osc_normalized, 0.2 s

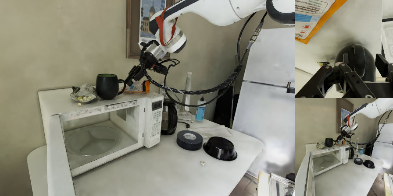R 713 26 384, 35 57 -74, -86 52 0, 50. Camera 197 552 534, 57 -76 -29, -79 -61 5

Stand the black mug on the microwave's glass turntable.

[0.040, 0.079, -0.073, 0.000, 0.000, 0.000, -0.14]
